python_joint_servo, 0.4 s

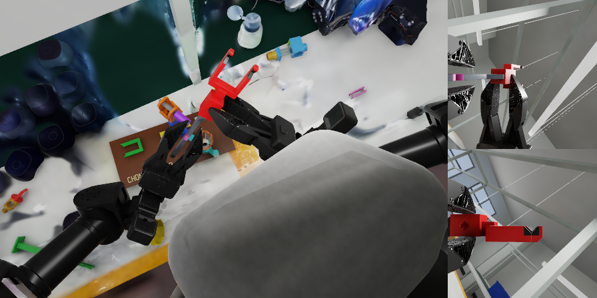R joints -40 -56 107 -124 -54 -65 -10, 317 -13 378, 62 67 41, 75 -36 -56, 30. L joints -28 53 -79 -93 -15 -60 48, 311 40 314, 42 -71 56, -63 -67 -39, 24. Camera 145 34 873, 19 -7 -98, -34 -94 0
right.servo_j([-0.691, -0.980, 1.862, -2.158, -0.934, -1.130, -0.174])
right.gripper.move(0.030)
left.servo_j([-0.483, 0.917, -1.372, -1.628, -0.266, -1.048, 0.841])
left.gripper.move(0.024)

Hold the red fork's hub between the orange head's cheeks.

right.gripper.move(0.000)
left.servo_j([-0.498, 0.911, -1.376, -1.650, -0.240, -1.025, 0.818])
left.gripper.move(0.025)
